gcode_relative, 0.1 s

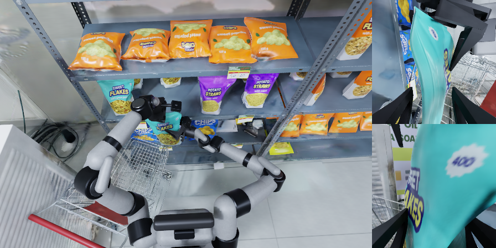R 469 51 189, 36 93 4, 93 -36 6, 59. L 465 73 273, 11 -22 -97, -99 8 -13, 44. Camera -93 -9 1124, 52 -2 -86, -6 -100 -1

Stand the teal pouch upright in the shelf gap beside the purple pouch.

T1 G91 G1 X0.0 Y-0.2 Z1.7 A0.3 B-0.4 C-0.3 S18.3
T2 G91 G1 X-1.3 Y6.0 Z12.5 A0.1 B0.4 C-0.1 S44.7
